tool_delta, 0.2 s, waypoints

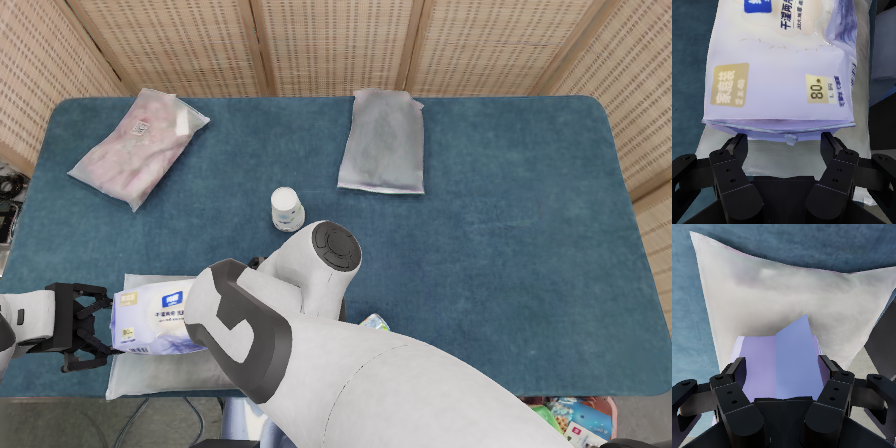R -149 744 116, -48 87 -9, 18 -1 -98, 65. L -372 743 83, 47 88 10, 19 1 -98, 65. Camera 851, 1 94 35, 100 -1 0

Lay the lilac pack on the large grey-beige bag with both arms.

R499497499500499499501 L503501501498503501501
